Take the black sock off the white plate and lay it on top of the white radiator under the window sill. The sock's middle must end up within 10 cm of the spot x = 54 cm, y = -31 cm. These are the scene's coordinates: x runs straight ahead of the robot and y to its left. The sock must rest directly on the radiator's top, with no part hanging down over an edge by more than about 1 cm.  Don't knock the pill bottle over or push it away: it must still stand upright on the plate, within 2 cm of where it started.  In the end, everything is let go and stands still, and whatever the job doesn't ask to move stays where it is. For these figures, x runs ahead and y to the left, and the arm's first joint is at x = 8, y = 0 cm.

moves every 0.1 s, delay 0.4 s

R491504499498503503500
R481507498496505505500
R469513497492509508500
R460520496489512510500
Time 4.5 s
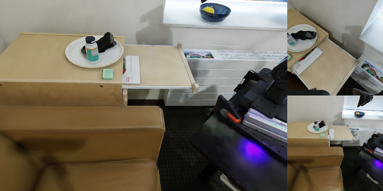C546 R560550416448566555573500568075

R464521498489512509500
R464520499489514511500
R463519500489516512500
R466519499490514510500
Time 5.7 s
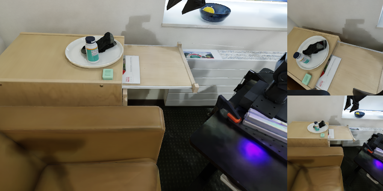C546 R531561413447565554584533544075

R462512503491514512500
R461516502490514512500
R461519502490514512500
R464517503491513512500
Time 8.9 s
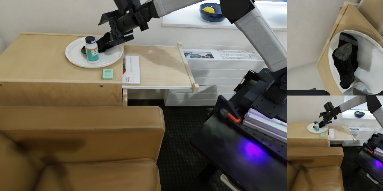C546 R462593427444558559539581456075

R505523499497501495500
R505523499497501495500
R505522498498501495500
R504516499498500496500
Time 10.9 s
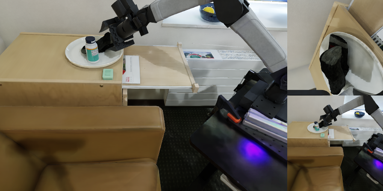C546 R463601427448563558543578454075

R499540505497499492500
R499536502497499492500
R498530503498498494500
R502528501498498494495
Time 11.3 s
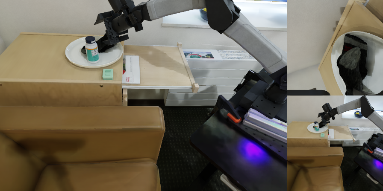C546 R456597433444557561536582456075

R505528498498498494495
R505528496498499494492
R504528495498499495490
R504530495498498495490
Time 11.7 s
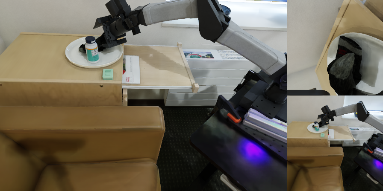C546 R454602436445558560537581455073

R503530494498498495494
R503528494499498496490
R503526495499498496490
R503523495499498496490
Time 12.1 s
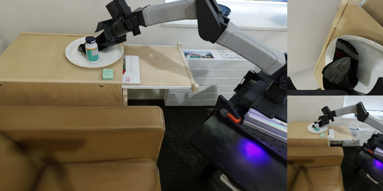C546 R455604436446559560538580454056

R503521495499498496490
R503522495499499496490
R503522495499499496495
R503521495499499496490
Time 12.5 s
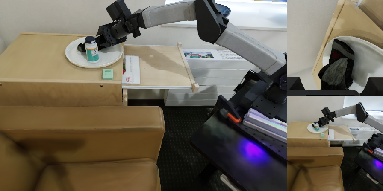C546 R455606436446560560538580454037

R503519495499499496495
R504518495499499496490
R505517496498499496490
R505517496498499496495
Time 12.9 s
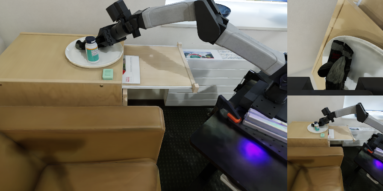C546 R455607436446560560538580454026

R506516496498500495491
R506515496498500495495
R506515497498500495495
R506514497498500495495
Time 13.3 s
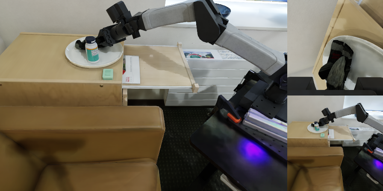C546 R454607436445558560537581455022

R506514498498500495505
R506513498498500495500
R505513498498500496500
R505512498498500496500
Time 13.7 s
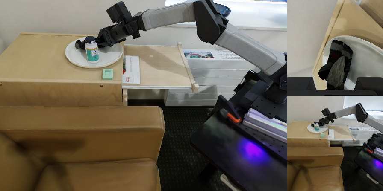C546 R454607436445558560537581455022

R504511498498500496500
R504509498499500497500
R504509498
R504508498
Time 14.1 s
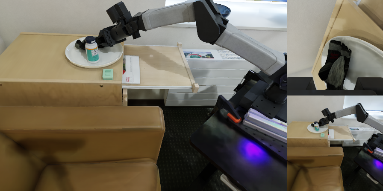C546 R455608436446559560538581455022

R504508499
R504508498
R504508498
R503508498
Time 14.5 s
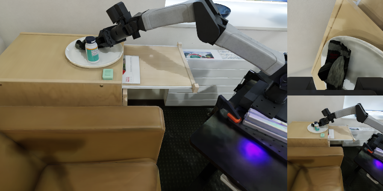C546 R454608436446559560538581455022

R504508498
R504507498
R504508498
R504508498
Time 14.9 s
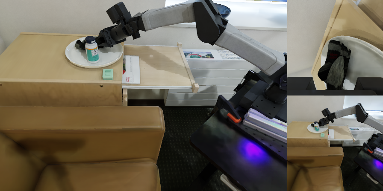C546 R454608436446559560538581455022

R504508498
R504507498
R504508498
R499505496
R495503494
R491498492500500499500
R490496490
R490484490502499502500
R490473490503499504500
R491455490504498506500
R492437491505498508500
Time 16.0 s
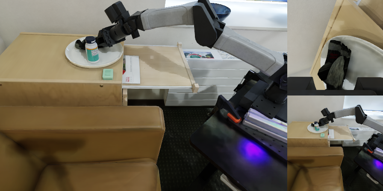C546 R454608436448560560540580455022

R503425499505498508500
R500426502505498509500
R494427505506499512500
R484427506507499516500
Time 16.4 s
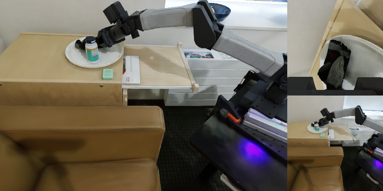C546 R454608435450561561542579455022

R482427508507499518500
R482426508507499518500
R482426508507499518500
R482428508507500518500
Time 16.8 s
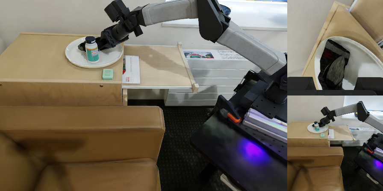C546 R459608432454566559549574454022

R482430509507501518500
R495422517507501517500
R510429522507503515500
R523443527506504513500
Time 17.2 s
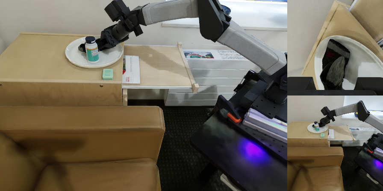C546 R459607432453567557549574454022

R529458531505506511500
R517473524505504510500
R517481520504504509500
R519482516504503508500
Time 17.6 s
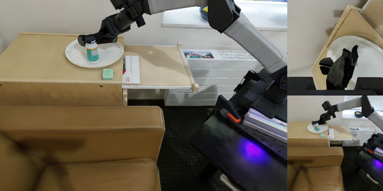C546 R462594433449563559545577455022

R525479516504503508500
R514472515505503510500
R516468521506504511500
R519469523507504511500
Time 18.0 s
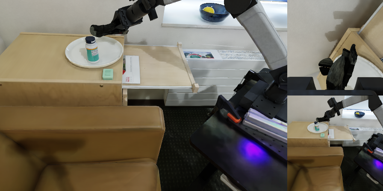C546 R474590441453562562541578453022

R527476521506505509500
R518478519506504509500
R518479520506504509500
R520479519506503509500
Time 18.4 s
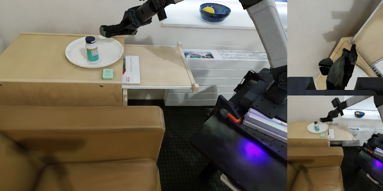C546 R484589443455563563540577451022

R527480519505504508500
R519478518506503508500
R519477520506504508500
R521479519507503508500
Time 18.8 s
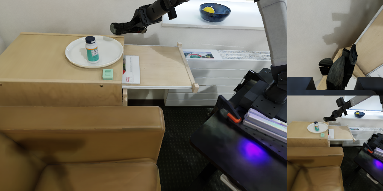C546 R495589448458563565537578449022

R528483519506504507500
R520483518506503507500
R520483520506503507500
R521483519506503507500
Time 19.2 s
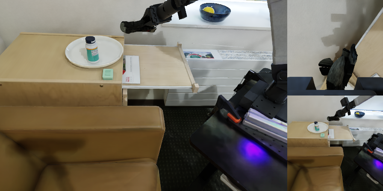C546 R506588451460563567534577447022

R528484519506503507500
R520484518506503507500
R522484519507503507500
R522485519507503506500
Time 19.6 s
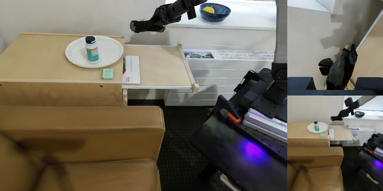C546 R517588455463564568532577445022

R528486519507503506500
R520485518507503506500
R522485520507503506500
R523487520507503505500
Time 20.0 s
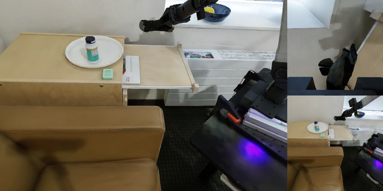C546 R528589458466564569529577443022

R529488520507503505500
R522488518507503505500
R523489519507503505500
R523489519508502505500
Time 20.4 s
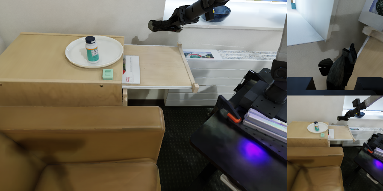C546 R539590461469564570526577441022

R529490520508503505500
R522489519508502504500
R523490520508503504500
R523490520508502504500
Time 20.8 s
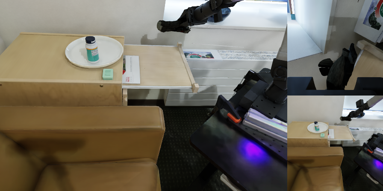C546 R550591465472565571523576439022

R529493521508503504500
R523492519507502503500
R525494520508503503500
R524498520508502503500
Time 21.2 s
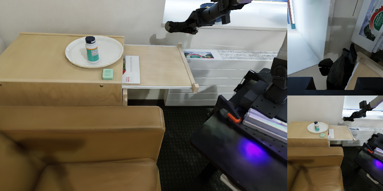C546 R561593468475565572520576438022

R529503521507502502500
R523503519506502502500
R524509519506502501500
R523517518505502501500
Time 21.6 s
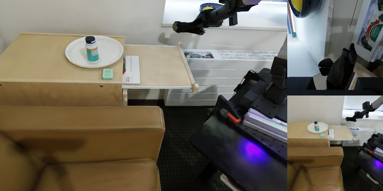C546 R571594471477564573517576438022

R528523519504502501500
R522519516504501501500
R522521517504501501500
R518523519506499501500
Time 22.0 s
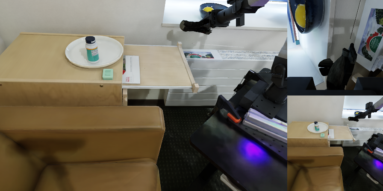C546 R581595475480563575514578439022

R519527521506498501500
R515522519506498501500
R511516521507499501500
R505508524510498501500
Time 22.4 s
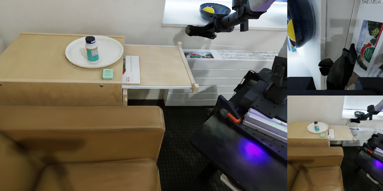C546 R591602477482564575512577437022

R502507525511498501500
R502508522510499501500
R504507520508500501500
R502505519508500501500
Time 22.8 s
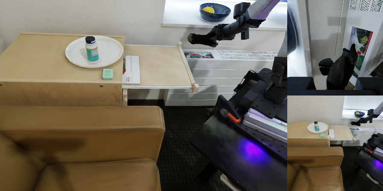C546 R596613478482567572512574434022

R501502520508500500500
R500502519508500500500
R500504518508500500500
R500506517508500500500
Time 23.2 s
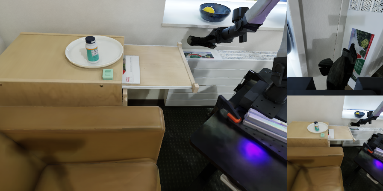C546 R597618479480566573512575435022

R500505515507500501500
R500501515507500501500
R501497515507500501500
R501495516508500500500
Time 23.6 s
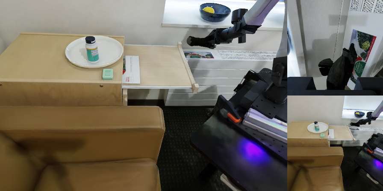C546 R597620481480565574512576436022

R501496516507500500500
R500497515507500500500
R500497512506501500500
R500497508505501500500
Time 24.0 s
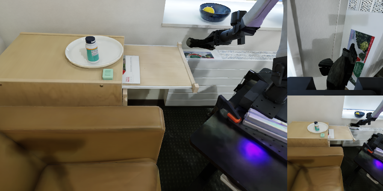C546 R597621481480565573512576436022

R501497505503501500500
R501498503
hold
hold
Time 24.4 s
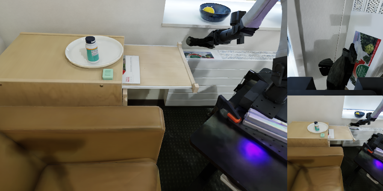C546 R597621484480562576513579439022

hold
hold
R501511506
R502521512499500500500
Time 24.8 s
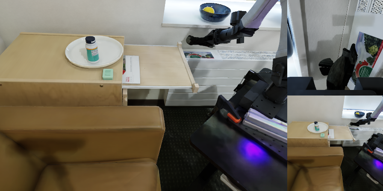C546 R597620485480560578512580442022

R503530514
R503532510
R503527506
R502515505
R501509504
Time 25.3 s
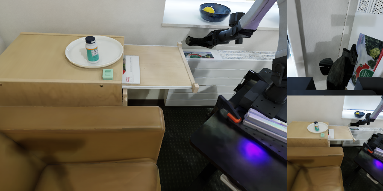C546 R598624488480560578512580441022

R501506503503498500500
R500508502
R500510500
R499508498
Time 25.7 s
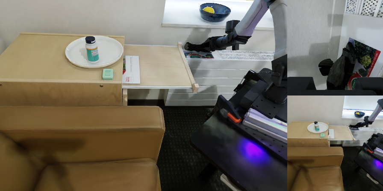C546 R599634489481562576512579439022

R498506498
R498505498
R498506497
R498507496
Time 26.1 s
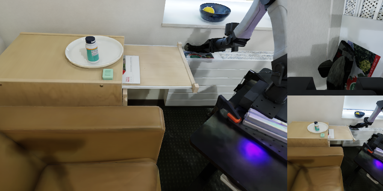C546 R599637490481561577512580441022

R498506496
R499504496
R499504496
R499504496
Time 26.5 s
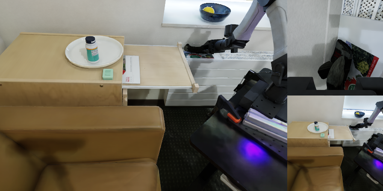C546 R599638490481560578512580442022

R499504496
R499504496
R499504496
R499503497
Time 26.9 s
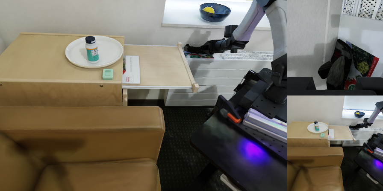C546 R599639490480559578512581442022

R499503497
R499502498
R499502498
R499502498
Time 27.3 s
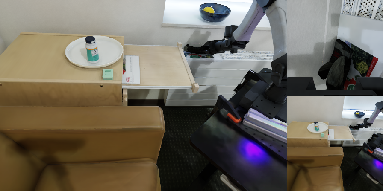C546 R599639490479559578513581442022

R500502498
R499502498
R499502498
R500502498
R500502498
R500502498
R499502498
R500501498
R500501499
R500501499499500500539
R500501499499500500539
R500500499500500500529
R500499500500500500507
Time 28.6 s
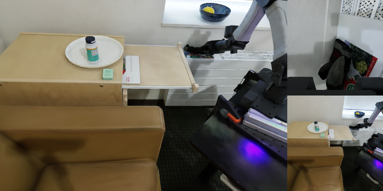C546 R599639490479559578513580442022

R500498501
R500498502
R500497502
R500497502
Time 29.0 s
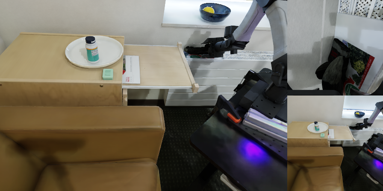C546 R599640489479561577513579441062

R500497502
R502493494
R504489486
R508478473
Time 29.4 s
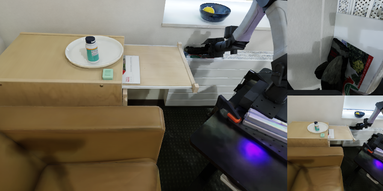C546 R599640489479561577513579440060

R512460471504501500500
R513440478509500500500
R513429487512500500500
R509435495512499500500
R506446498510499499500
